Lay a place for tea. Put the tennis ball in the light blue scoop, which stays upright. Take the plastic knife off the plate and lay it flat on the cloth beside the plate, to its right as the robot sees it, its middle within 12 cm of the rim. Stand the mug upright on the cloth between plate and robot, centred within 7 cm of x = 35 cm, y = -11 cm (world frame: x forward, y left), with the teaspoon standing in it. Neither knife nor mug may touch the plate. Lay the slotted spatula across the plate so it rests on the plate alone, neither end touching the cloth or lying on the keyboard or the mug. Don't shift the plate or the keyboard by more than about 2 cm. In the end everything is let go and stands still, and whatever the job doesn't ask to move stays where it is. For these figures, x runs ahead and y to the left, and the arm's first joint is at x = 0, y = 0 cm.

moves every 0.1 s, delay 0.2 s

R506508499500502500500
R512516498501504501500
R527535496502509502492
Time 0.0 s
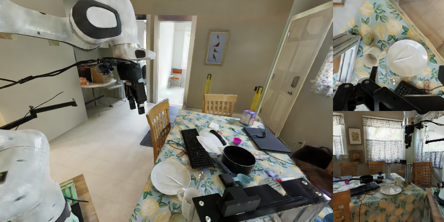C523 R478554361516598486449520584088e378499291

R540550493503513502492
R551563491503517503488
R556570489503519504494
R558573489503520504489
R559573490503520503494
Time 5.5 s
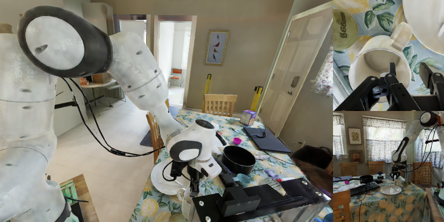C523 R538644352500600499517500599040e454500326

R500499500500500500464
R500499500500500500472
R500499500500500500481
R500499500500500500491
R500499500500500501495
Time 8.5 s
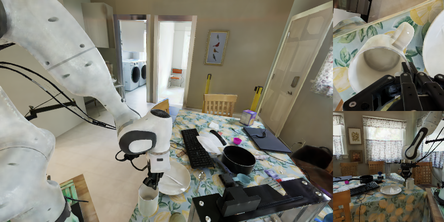C523 R495634348496600499557503582005e420488315

R503494501500500495495
R502495501500500496495
R500496501
R500498500
hold
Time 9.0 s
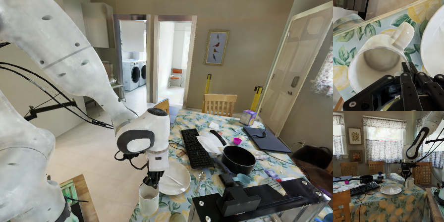C523 R496633349499600499557501582005e418488314

hold
hold
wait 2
R501509501
R501516501
R501524501
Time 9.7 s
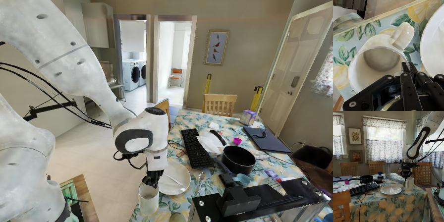C523 R496632349501600499557500582005e417488314

R500530500
R501529500
R501526500
R502521500
R503516500
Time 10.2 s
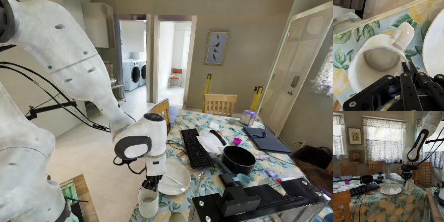C523 R495638349501600500557499582005e422488316

R503512500
R504510500
R504508500
R504506500
R504505500
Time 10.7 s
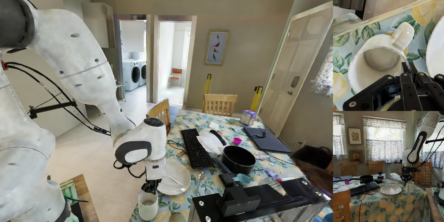C523 R495642349501600500557500582005e427489318

R504505500
R504504500
R504504500
R503502500
R502501500
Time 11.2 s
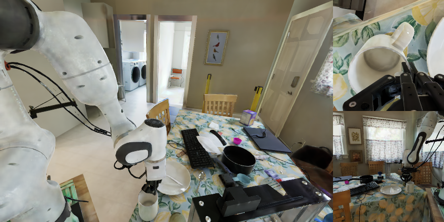C523 R495643349500600500557500582005e428489319

hold
hold
hold
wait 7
R500501499500500501529
R500501499500500501529
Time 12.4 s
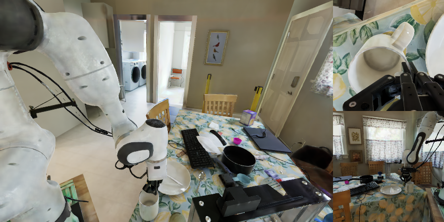C523 R496644349501600500557500582005e429489319

R500501499500499501526
R498500499500499500517
R498499500500499500509
R498498500
R498498500
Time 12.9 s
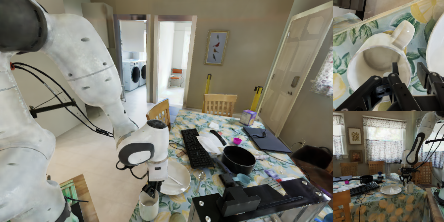C523 R497644349500600499558501582034e430490320

R498498500
R498498500
R498498500
R498498500
R498498500
R498484500
R498470500
R504460502500505500500
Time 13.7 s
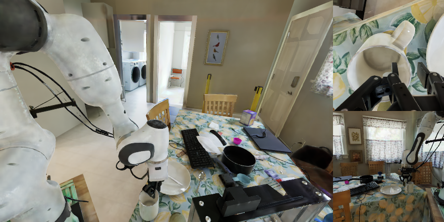C523 R497644349500600499557501582034e429489319

R511454505501509499500
R533467514501526499500
R552482522501542500500
R570503528501555501500
R582521533501562503500
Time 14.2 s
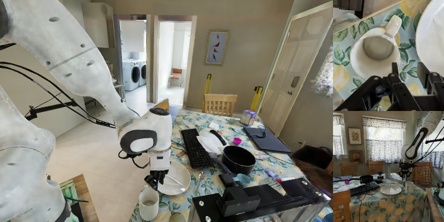C523 R503630350502600500571499571034e424489317

R589535537501565504500
R593544538501567505500
R591546537500564504500
R588544535500561504500
R571538530500549503500
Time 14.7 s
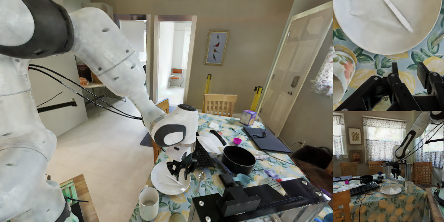C523 R531634360502600501600498500034e443495325

R555531527500539503500
R534523520500524503500
R519516515500515502500
R509512510500508502500
R504510508500506502500
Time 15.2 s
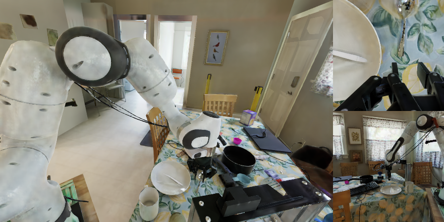C523 R550642367501600500591499458034e460505332

R502509507500504502500
R501510507500504501500
R501509506
R501508504
R502504502
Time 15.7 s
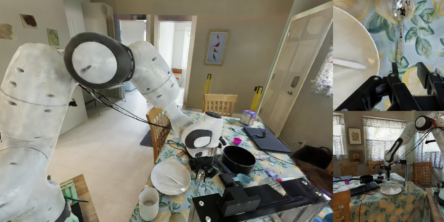C523 R551643368500600500589500454034e462507334

R502501500
R502499499
R500498499
hold
hold
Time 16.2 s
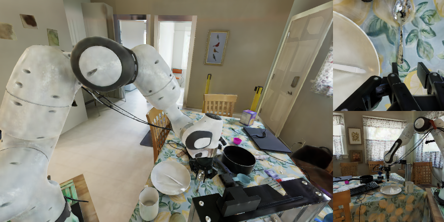C523 R551645369500600500588500453034e463508335

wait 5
R498513499501498500500
R497524499501497500500
R496527499501497500500
R497531499
R499530500
R500528501
R501524501
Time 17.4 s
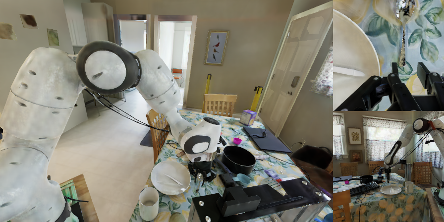C523 R550650368500600500589500454034e465510336

R501521502
R502517502
R502516502
R503515503
R503515503
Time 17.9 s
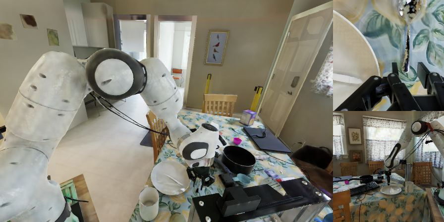C523 R550657368500600499589500454034e468513337

R503515503
R504513503
R504510503
R505507503
R505506503
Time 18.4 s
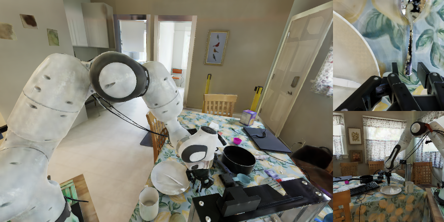C523 R549660368500600499589500454034e469515338

R505505503
R505506503
R504506503
R503505502
R502503500
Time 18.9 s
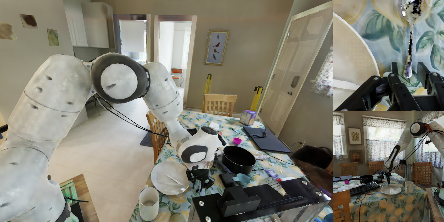C523 R550661368500600500589500455034e469516338

hold
hold
hold
hold
hold
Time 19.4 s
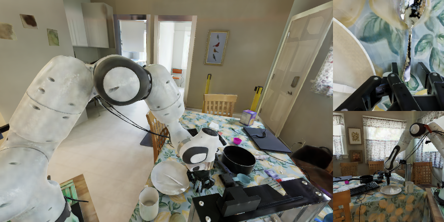C523 R551662368500600501590500456034e470517338

R499500500499500500466
R499500500499500500466
R499500499499500500470
R498501499499500500479
R498501498499500500488
R498501498499500500490
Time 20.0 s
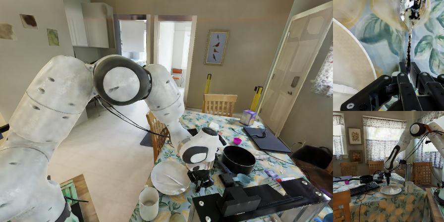C523 R551662369500600501590500456011e470517338

R498501498499500500490
R498501498499500500490
R498501498
R498501498
R498501498
R498501498
R498488498
R498476498
R491460494497498503490
R484445490494496506490
R469435481488492511490
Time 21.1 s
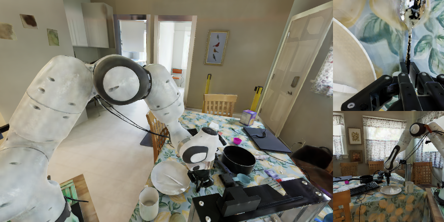C523 R551661368500600500590500456010e469516338

R456431473482489515490
R444433466477487517490
R438437461473486518490
R435441459471486517490
R434444458469486516490
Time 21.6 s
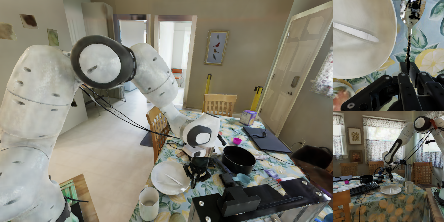C523 R536641358482595474595509469010e459507338

R433446457468487513490
R434446457467487511490
R434446456467488508490
R435445456467489506490
R441449461471490504490
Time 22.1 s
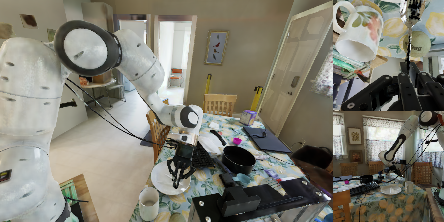C523 R512624342474569433597517481010e450501339

R447454465474491502490
R460463474481493500490
R470470480487495499490
R482478488494497499490
R490483493
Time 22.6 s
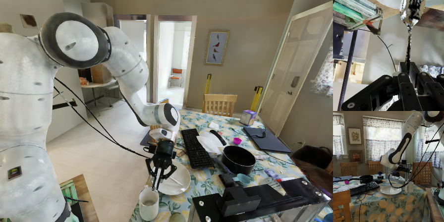C523 R495612331480543412598516485010e443498340

R495486497
R497487499
R497488500
R497490500
R498494500
